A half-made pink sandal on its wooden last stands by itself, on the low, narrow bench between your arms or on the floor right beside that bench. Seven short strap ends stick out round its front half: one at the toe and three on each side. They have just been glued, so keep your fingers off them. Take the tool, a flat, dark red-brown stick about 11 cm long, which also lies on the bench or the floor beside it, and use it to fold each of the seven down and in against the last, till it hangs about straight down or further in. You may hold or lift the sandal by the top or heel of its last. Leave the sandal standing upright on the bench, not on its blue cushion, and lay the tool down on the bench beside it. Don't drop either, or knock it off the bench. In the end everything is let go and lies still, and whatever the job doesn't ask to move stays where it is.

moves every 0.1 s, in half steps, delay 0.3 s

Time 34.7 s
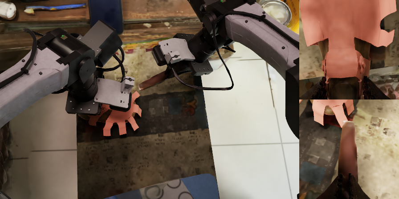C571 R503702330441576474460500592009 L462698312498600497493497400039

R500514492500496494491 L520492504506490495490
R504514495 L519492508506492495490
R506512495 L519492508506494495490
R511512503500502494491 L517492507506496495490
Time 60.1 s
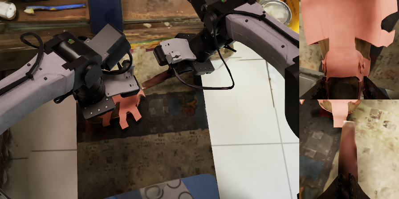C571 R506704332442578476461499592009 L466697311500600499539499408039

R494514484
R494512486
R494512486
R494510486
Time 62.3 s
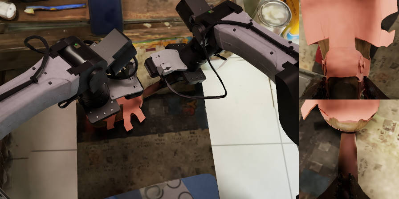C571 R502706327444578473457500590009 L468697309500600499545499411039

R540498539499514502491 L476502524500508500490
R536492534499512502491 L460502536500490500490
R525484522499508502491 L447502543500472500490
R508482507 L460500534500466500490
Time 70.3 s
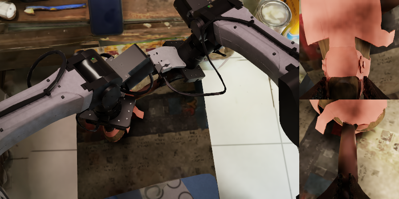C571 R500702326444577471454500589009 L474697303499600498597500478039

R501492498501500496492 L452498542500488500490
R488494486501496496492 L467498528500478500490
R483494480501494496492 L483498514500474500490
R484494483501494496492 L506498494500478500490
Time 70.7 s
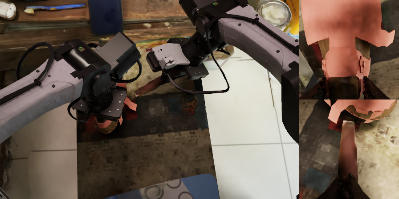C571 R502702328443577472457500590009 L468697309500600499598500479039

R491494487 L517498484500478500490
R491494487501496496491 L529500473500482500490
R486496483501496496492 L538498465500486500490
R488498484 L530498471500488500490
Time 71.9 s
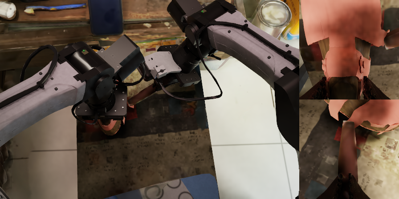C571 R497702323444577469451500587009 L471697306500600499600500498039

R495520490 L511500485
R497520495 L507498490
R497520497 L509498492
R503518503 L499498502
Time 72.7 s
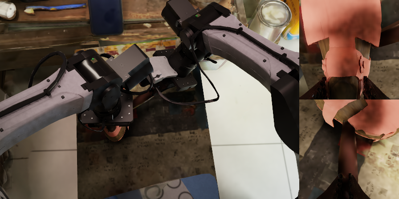C571 R496702320446577467449501586009 L473697303499600499600501502039

R516518515501506496492 L482498518500508500490
R518516516499506496492 L481498515500508500490
R522516517499508496491 L481498515500506500490
R520516517499508496492 L484498512
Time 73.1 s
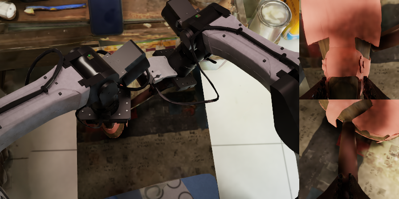C571 R495702321445577468449499586009 L472697306499600500600501500039

R517516512499506496492 L488498507
R512516508499504496491 L491498503
R513516506 L493498504
R513516506 L493498502
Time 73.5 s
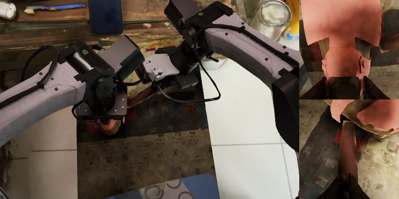C571 R497703322444577469450499587009 L471697307500600500600500498039

R513516506 L493498504
R511514505 L493498502
R509512505 L496498501
R505510504
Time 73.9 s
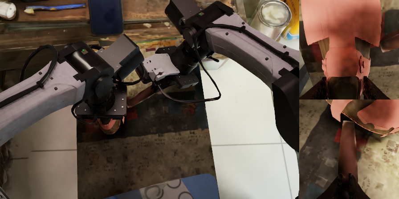C571 R497703322444577469451499587009 L470697308500600500600500497039

R504510501
R504508501
R504508501
R502506501
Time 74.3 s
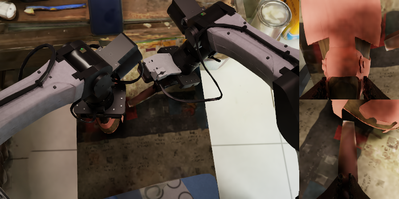C571 R498703323444577470451499587009 L470697308500600500600500497039

R502506501
R500506500
R500504500
R500504500
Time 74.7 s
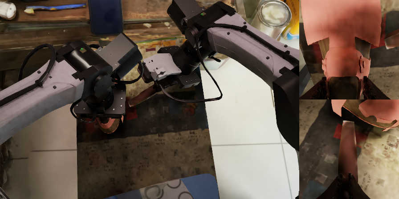C571 R498704323445578470452500588009 L470697308500600500600500497039

hold
hold
hold
hold
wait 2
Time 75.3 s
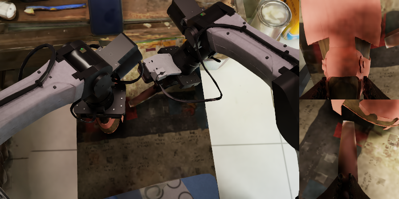C571 R498705323445578470452500588009 L470697308500600500600500497039

hold
R500504500498500506492 L494504498
R500510500495500509492 L490508499
R500520500494500513492 L487516500
R497528495491500516492 L490522505
R494534492490498520492 L495526509
R490530493492496520492 L502526513506502495490
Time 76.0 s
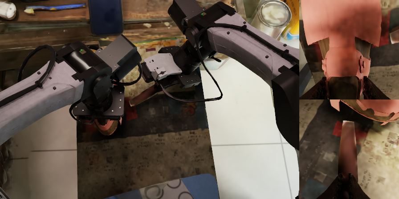C571 R499706324445578470453501588009 L468699306498600498600502497039

R489522497494496521492 L506520514506502494490
R489514497496496520492 L509518517506502494490
R489508495497494518492 L509518517506502494490
R490510493497494518492 L508518515506502495490
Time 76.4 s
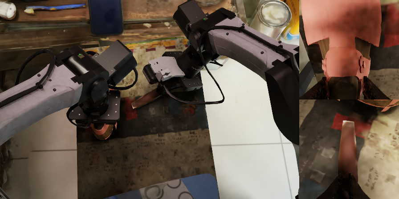C571 R500712324441574467454504589009 L466703305497600497600503497039

R490512493497494516492 L508520515506500495490
R492516493498496514492 L509520513
R494516492498496512492 L509518513
R497514491500496508492 L505516510
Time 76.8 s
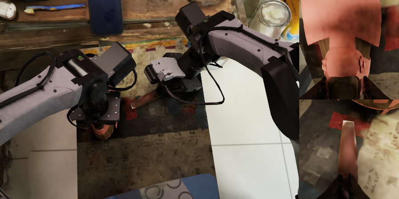C571 R499714324438570465454502589009 L466704306498600498600502497039

R498512491498496506492 L503516509
R500512492 L503514509
R500512492 L505514510
R500512492 L505514510
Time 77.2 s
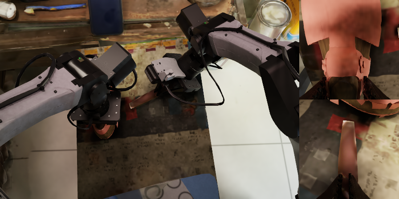C571 R498715324435568465454501589009 L466705306499600499600501497039

R500510492 L505514510
R502510492 L504514507
R504508493 L502514507
R504508495 L502514507
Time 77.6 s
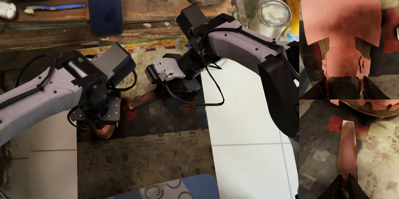C571 R498715324434566464453500588009 L466705306499600499600501497039

R506508495 L502512507
R505508497 L502510507
R505506497 L503508509
R505506497 L503508509
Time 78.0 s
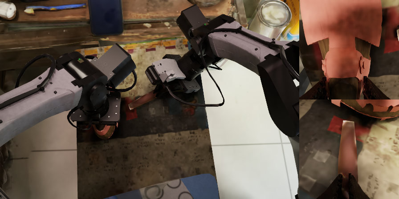C571 R497715324433565464452500588009 L466706306499600498600501497039

R505506497 L504508507
R505506497 L504508507
R505506497 L503508509
R505506497 L502508509
R505506497 L504508507
R505506497 L504508507
R505506497499500496539 L503508509500500500538
R505506497499500496539 L503506509502500501538
R505504497499500496528 L502506507500500500533
R505504497 L497500495
R505502497 L495498490496502505500
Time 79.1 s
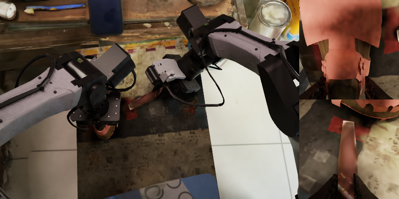C571 R498715324433565464452500588046 L467706308501600500600499498074

R505502497 L493496489496502505500
R510490501 L493482489496502505500
R515476505 L495466490496502505500
R533440510 L494426494
R544404520 L494390498
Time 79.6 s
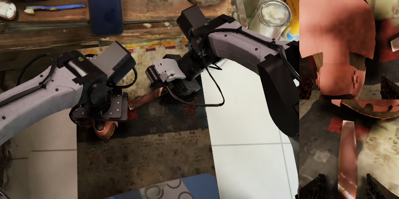C571 R498715324433565464452500588047 L467707308501600500600499497075

R564366530 L482362499
R570332538506502508500 L466350490
R541346529511500514500 L463384485
R513370512512498516500 L466428481
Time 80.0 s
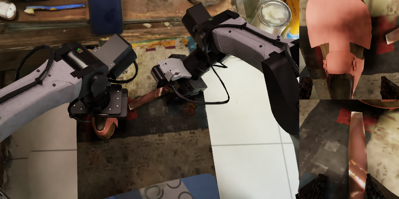C571 R505713324439569461453508588047 L468697309500600499600500497075

R492402500510496516500 L473466479
R480420498510496516500 L484478485
R477422506511498518500 L490478493
R474422511513498519500 L493478496
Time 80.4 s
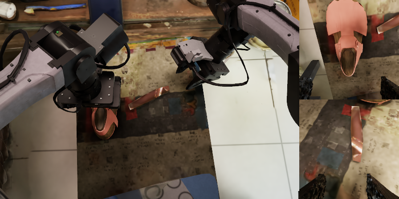C571 R514704328439569461454509588047 L465685309500600499600500496075

R476426511513500519500 L494478498
R479438506510500516500 L498480501506500495500
R485462500503500511500 L499486502
R492488500498500506500 L501494502
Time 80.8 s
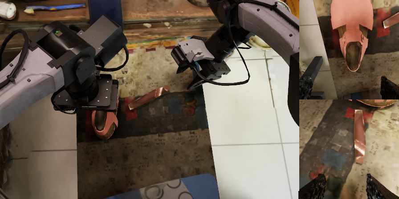C571 R513699328438569463453505588047 L464684307498600497600502496075

R496504499
R500510500 L501504502
R499512502 L501504502
R499512502 L501502502
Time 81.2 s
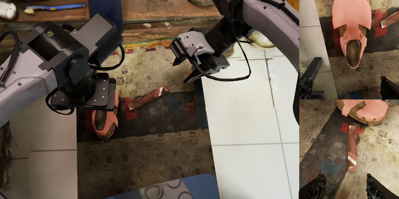C571 R511693328434567464452500588047 L463682307500600499600500496075

R501512502
R501512502 L501502502
R499510502 L501502502
R499510502
R502510501
R502508501
R500506500
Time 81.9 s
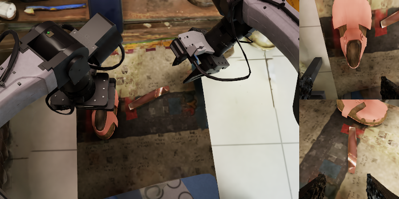C571 R511693328434566464452500588047 L463682308500600499600500496075

hold
hold
hold
hold
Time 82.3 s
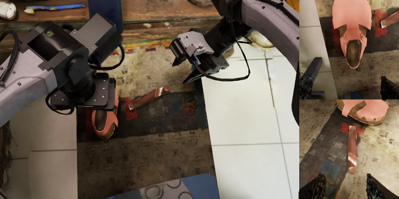C571 R511693328435566464452501588047 L463682308500600499600500496075

hold
hold
hold
hold
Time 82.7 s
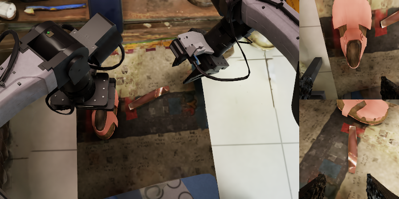C571 R511693328435566464452501588047 L463682308500600499600500496075

hold
hold
hold
hold
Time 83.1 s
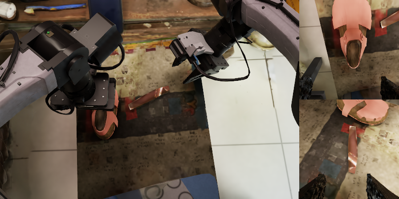C571 R511693328435566464452501588047 L463682308500600499600500496075

hold
hold
hold
hold
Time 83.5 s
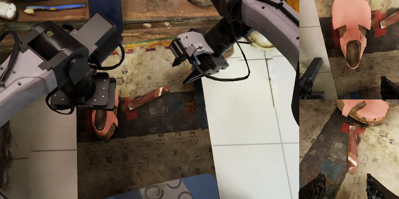C571 R511693328435566464452501588047 L463682308500600500600500496075

done
